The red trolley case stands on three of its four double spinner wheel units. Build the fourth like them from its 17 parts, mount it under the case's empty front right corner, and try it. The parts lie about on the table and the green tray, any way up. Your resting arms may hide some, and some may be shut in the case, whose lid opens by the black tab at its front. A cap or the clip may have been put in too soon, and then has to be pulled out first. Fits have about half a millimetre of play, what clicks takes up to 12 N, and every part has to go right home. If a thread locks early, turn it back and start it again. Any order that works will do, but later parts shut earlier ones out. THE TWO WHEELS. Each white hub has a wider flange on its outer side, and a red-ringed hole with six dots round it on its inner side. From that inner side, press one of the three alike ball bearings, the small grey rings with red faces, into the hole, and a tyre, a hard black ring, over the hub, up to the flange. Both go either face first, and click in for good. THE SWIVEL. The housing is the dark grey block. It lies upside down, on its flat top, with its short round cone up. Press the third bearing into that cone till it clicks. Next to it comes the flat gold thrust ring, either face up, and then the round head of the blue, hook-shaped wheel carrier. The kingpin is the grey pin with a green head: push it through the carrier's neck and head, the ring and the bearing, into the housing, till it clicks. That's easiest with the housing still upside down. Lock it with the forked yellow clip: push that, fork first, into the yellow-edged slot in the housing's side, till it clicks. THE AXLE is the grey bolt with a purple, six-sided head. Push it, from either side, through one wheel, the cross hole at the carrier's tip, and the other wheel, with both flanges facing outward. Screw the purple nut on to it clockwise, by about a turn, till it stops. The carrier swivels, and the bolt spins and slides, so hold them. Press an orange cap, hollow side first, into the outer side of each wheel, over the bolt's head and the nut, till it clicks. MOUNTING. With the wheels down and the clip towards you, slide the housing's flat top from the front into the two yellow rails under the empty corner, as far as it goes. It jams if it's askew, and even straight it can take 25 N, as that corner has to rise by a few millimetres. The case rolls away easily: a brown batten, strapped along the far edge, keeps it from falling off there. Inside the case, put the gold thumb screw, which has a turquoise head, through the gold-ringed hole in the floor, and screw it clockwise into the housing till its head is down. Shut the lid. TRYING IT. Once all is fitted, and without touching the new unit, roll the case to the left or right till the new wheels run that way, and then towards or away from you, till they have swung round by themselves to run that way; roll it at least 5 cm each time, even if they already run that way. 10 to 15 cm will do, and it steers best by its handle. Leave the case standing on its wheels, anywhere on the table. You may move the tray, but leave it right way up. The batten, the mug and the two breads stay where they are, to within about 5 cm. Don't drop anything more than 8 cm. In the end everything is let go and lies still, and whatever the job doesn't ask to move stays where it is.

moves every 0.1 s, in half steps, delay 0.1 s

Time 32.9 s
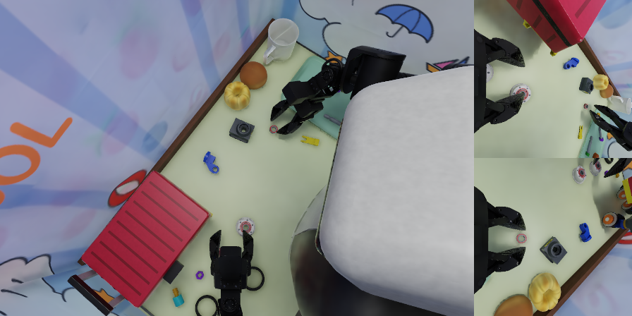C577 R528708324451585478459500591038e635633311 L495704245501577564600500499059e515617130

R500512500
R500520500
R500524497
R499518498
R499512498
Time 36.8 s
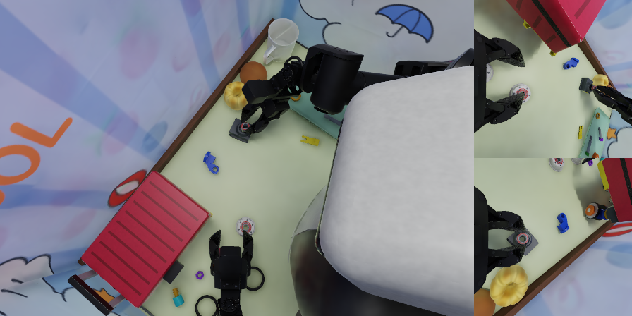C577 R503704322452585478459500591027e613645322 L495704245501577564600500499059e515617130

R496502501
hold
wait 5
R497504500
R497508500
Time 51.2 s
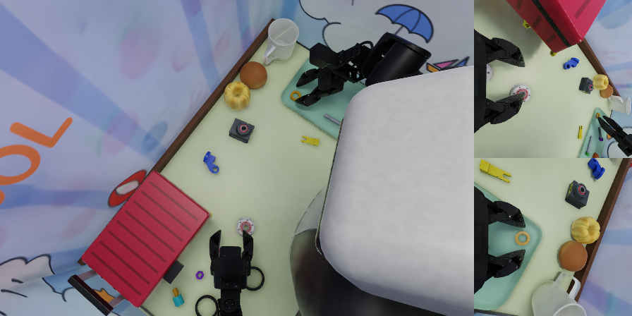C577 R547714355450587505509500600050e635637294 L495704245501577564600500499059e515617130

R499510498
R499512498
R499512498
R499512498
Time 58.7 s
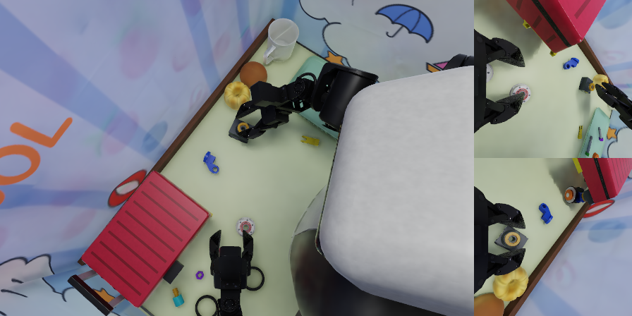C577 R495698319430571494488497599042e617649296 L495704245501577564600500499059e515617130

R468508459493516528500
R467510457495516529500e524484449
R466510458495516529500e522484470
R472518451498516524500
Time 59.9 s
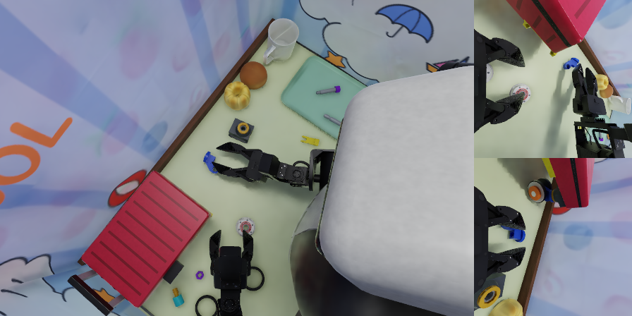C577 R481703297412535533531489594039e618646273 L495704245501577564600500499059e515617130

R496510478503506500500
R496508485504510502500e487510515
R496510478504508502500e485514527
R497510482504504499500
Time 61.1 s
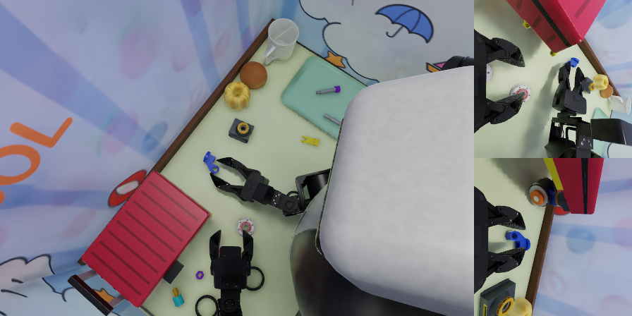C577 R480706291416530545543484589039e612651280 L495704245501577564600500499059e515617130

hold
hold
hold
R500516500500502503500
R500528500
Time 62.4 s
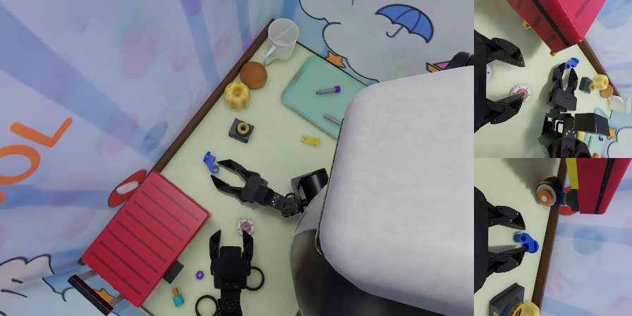C577 R480714291416529547545486588039e606654286 L495704245501577564600500499059e515617130

R496508501
R497506500
R500504500500500500472
R499500498500500500472e494502509
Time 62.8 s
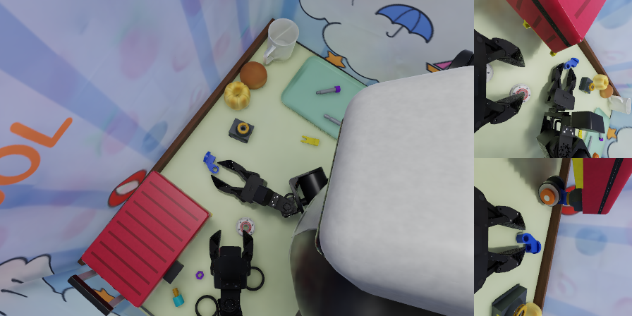C577 R480716291416528546544486589036e604654289 L495704245501577564600500499059e515617130

R499500498500500500478e494502509
R498500501500500500487
R500500500500500500487
R500500500500500500487
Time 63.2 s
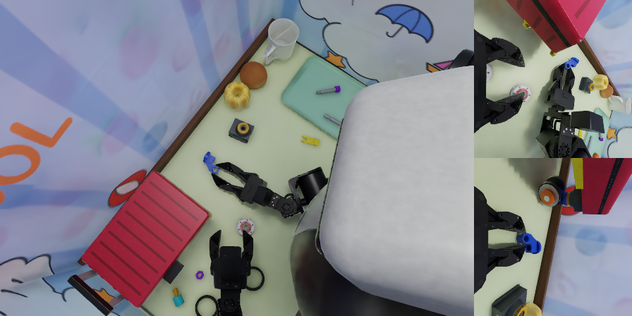C577 R480716291416528546544486589025e604654290 L495704245501577564600500499059e515617130

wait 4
R499472508496492495490
R499442516493482490490
R499446516495488496490
R498466517495484494490
R503486518491472484490
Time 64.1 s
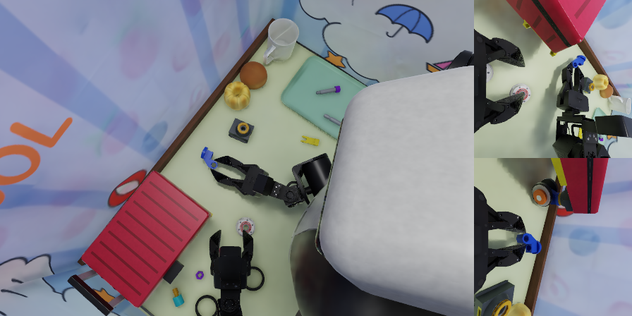C577 R480709292414535537534487593025e610652298 L495704245501577564600500499059e515617130

R500476533490472487490 L521498521504502499500
R496472531493476490490 L541494544510504500500
R497478522496480491490 L549494551513504497500
R498478524496480491490 L545494556513504497500
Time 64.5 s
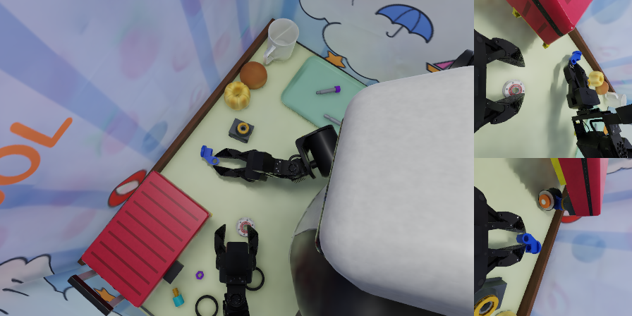C577 R480707296413546517515491599025e615647312 L500703250502574568600501497059e516619131

R498478524493476488490 L539496561513504497500
R498478527496478491490 L535494559513504497500
R499474528497480492490 L516496563509502498500
R508480527496478488490 L499496571509502498500
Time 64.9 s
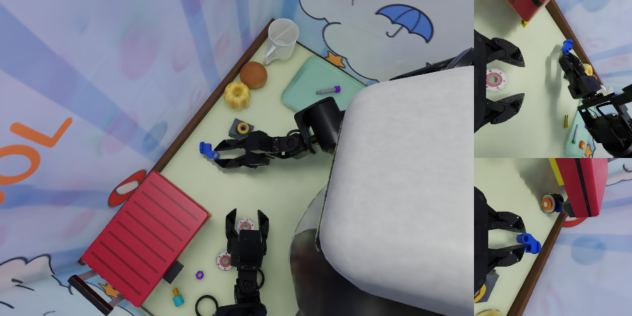C577 R482704299417555498496496600025e615642325 L507703262505568573600499494059e517628137

R505476529498478491490 L492492572512502499500
R510472533500478493490 L485496567510502500500
R522476531500476490490e504462545 L482496572508504501500
R520476533503478490490e503464540 L481494567508502501500
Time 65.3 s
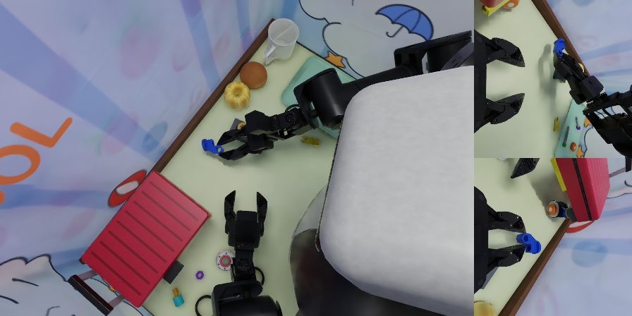C577 R485700304423562483478499598025e615634335 L504702276507563578600500492059e516637146

R526472533504478492490 L481494567510502500500
R534470534507476492490 L481496570509502498500
R535474536508478491490 L478494567507502500500
R540470535507474490490 L488496540
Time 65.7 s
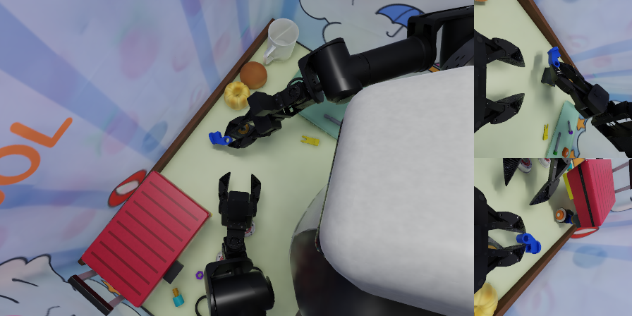C577 R492696310431567473462499593025e616624344 L501700289508558581600499491059e514644154

R545466539507470490490 L497500512
R530474535507480492490
R529476531508478494490
R539474528508468491490
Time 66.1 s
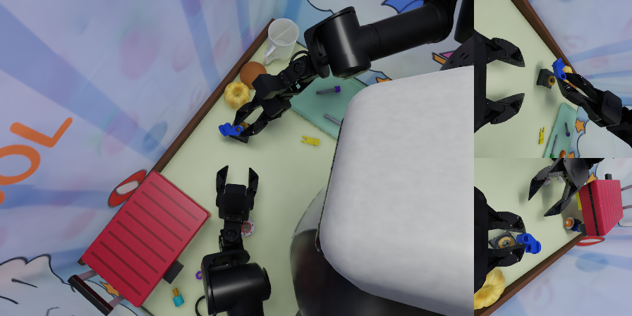C577 R501691315442573463446499584025e616613352 L500700291508558581600500490059e514646157

R534478537516466491490
R522484531517466492490
R514488522518466494490
R510490523519466495490
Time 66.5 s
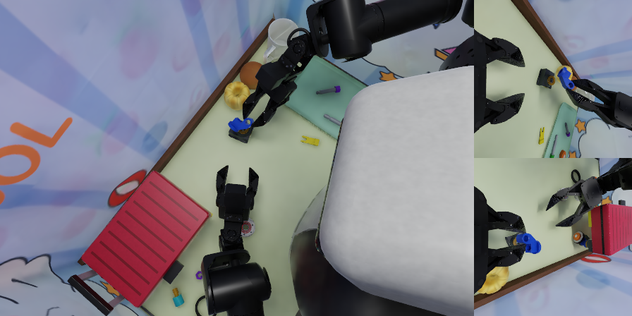C577 R507687321457581459426495567025e614608355 L500700291508558581600500490059e514646157

R507492515519466495490
R504494515518466497490
R502496509519466498490
R501500514520468497490
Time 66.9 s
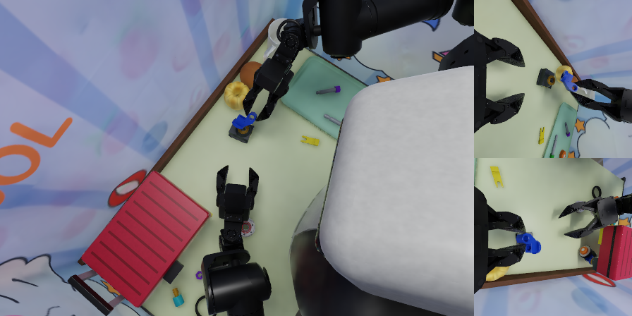C577 R509686324469587461413490548025e611608357 L500700291508558581600500490059e514646157

R500498507519466498490
R497498510519466498490
R497500510519468498490e474522499
R496500508519468498490
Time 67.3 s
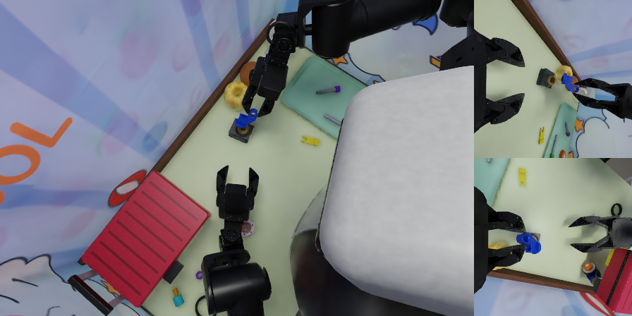C577 R509686326479592467404487524025e606610357 L500700291508558581600500490059e514646157

R496500508519466498490
R496500508519466498490
R494502509519468498490
R496502508519466498490
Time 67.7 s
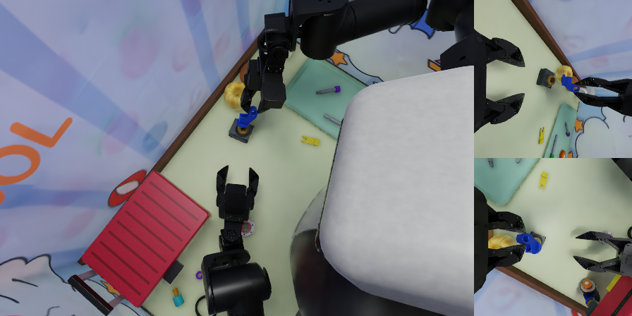C577 R509687328489597478401487495025e601613358 L500700291508558581600500490059e514646157

R496502508520466500490
R496502508522466499490
R496502508519466498490
R495500506517466499490
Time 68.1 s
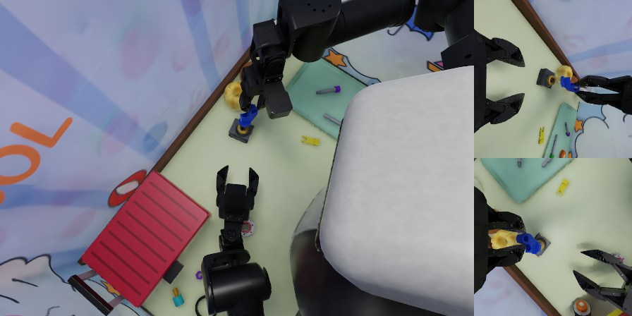C577 R509687330494599490406491468025e596615358 L500700291508558581600500490059e514646157

R494500509520468503490
R495502504520466503490
R494502499518466504490
R493502498516466508490
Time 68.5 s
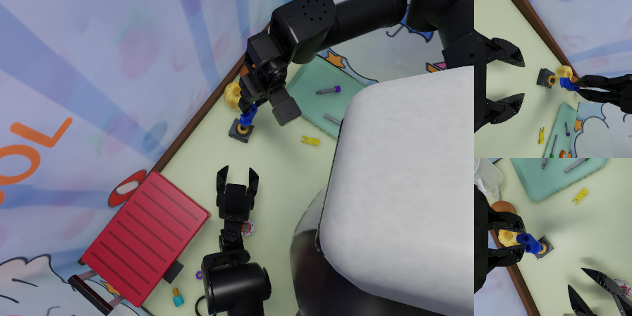C577 R508688331493600502416496445025e593615359 L500700291508558581600500490059e514646157

R493500498514464509490
R496502498514464509490
R493502498514466512490
R495502494514466512490
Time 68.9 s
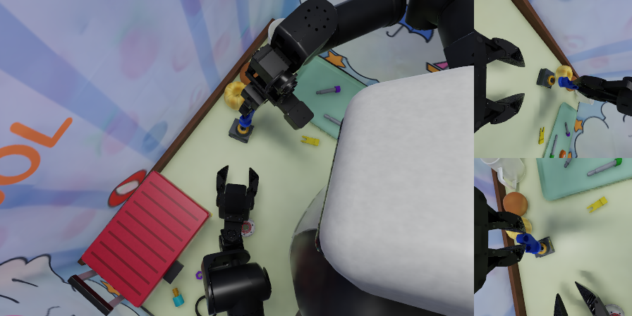C577 R507688331484598510433497426025e593614359 L500700291508558581600500490059e514646157

R495502494513466513490
R494502492511466514490
R495502494511466514490
R496504491511466514490
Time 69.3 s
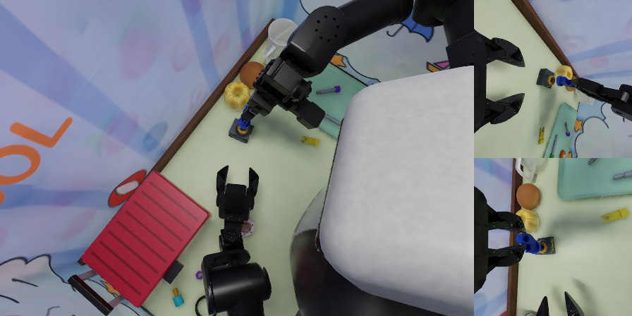C577 R505689329471595512454498411025e595612359 L500700291508558581600500490059e514646157

R498510494509478508490
R502516496504490502490
R501514494501494502490
R500514497501494502490
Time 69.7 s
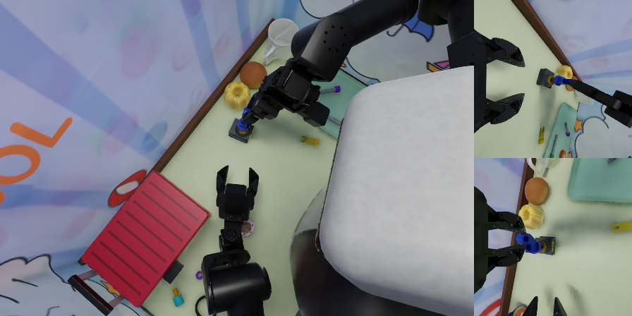C577 R505691329466593513464500407025e596612359 L500700291508558581600500490059e514646157

R500512497
R500514500501496502490
R499510498
R503506498
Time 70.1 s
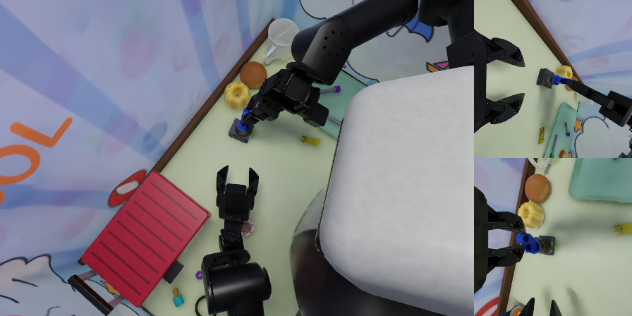C577 R504693328464593512467500405025e597612359 L500700291508558581600500490059e514646157

R502504499
hold
hold
hold
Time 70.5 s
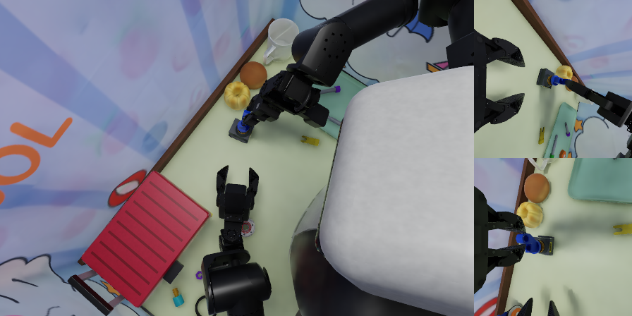C577 R505693328464593513467500405025e597612359 L500700291508558581600500490059e514646157

hold
R500504500500500497490
R497508500500500493490
R497506500
R497504502
R501506502
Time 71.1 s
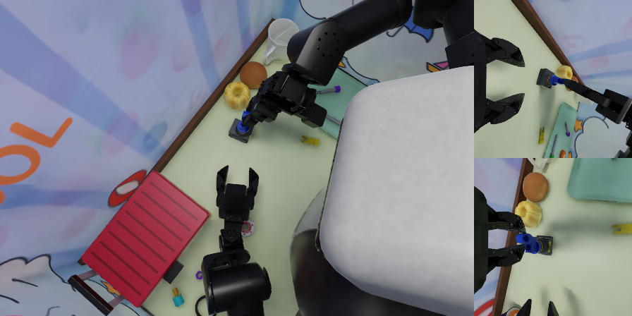C577 R504694328467594512467501405025e595613359 L500700291508558581600500490059e514646157

R500506500
R502504499
hold
hold
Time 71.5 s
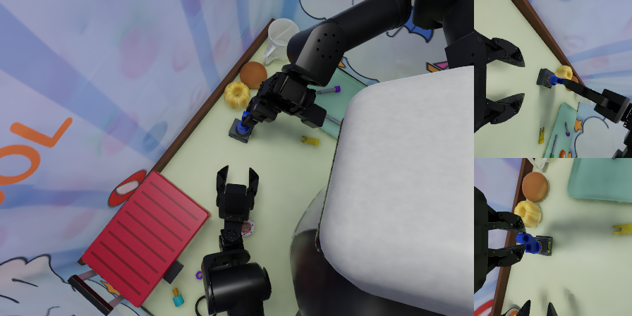C577 R504695328467594512467501405025e595614359 L500700291508558581600500490059e514646157

hold
R500500500500500500514
R500500500500500500509
R500500500500500500507
hold
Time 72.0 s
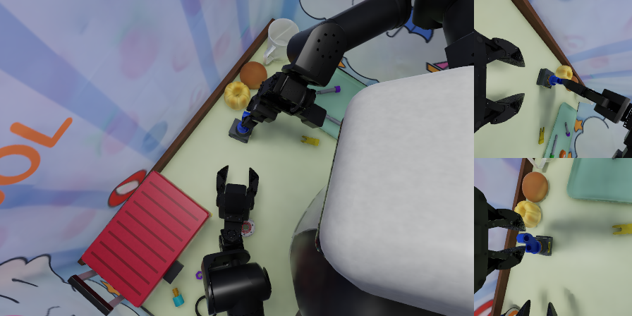C577 R504695328467594512467501405033e595613359 L500700291508558581600500490059e514646157

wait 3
R506474501501502504500
R508446501502504509500
R530458497507512520500
R551484491513518527500
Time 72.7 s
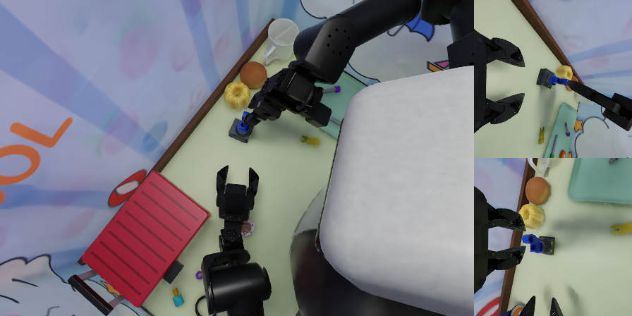C577 R505687330459590518462501408033e601610359 L500700291508558581600500490059e514646157

R579506472514516525500
R583510467514516522500
R586514467514516522500
R587516469515516523500
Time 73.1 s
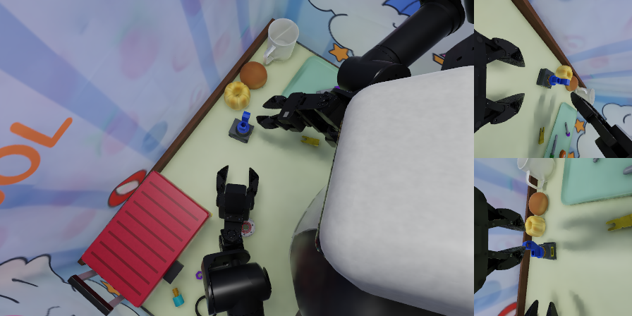C577 R518687327445575535450504414033e616607355 L500700291508558581600500490059e514646157

R591518468515516519500
R591520471513516517500
R560516477507510512500
R562518483505508506500
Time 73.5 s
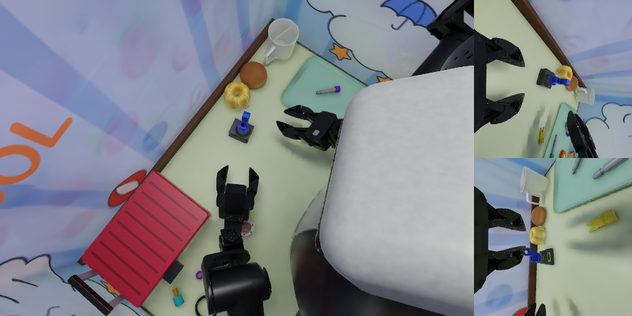C577 R533688323439563548440504420033e624610349 L500700291508558581600500490059e514646157

R565506493507510512500
R581512488509510511500
R554512489505506506500
R552510493
